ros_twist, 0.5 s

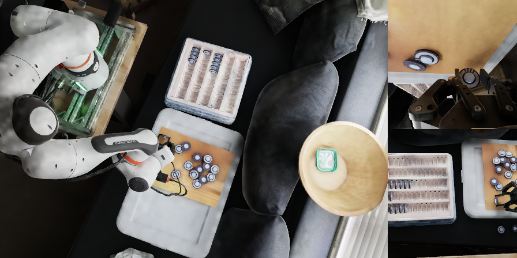R 343 -123 -147, -6 63 -77, -100 -5 4, 41. Camera 553 -318 1200, -7 20 -98, 94 34 0

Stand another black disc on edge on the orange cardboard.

twist: {linear: {x: -0.001, y: -0.001, z: 0.002}, angular: {x: 0.00, y: 0.01, z: 0.01}}
gripper: {position: 0.055}
